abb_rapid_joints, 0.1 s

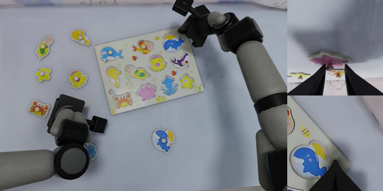R joints -33 29 -28 -60 -3 19 -56, 580 -227 19, 26 44 -86, 87 -50 1, 0. L joints -55 28 -104 -105 -44 73 -73, 333 152 18, 16 47 -87, -94 33 1, 32. Camera 292 -55 620, 14 -6 -99, -5 -100 6
T_ROB_R: MoveAbsJ [-33.4,28.9,-27.9,-59.9,-2.7,19.2,-55.8], vmax, fine, tool0;
T_ROB_R: g_MoveTo 0.0;
T_ROB_L: MoveAbsJ [-55.2,28.5,-104.2,-105.4,-43.8,73.4,-73.3], vmax, fine, tool0;
T_ROB_L: g_MoveTo 31.8;

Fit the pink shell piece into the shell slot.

T_ROB_L: MoveAbsJ [-55.2,28.1,-104.4,-105.3,-44.4,73.6,-72.7], vmax, fine, tool0;
T_ROB_L: g_MoveTo 32.2;
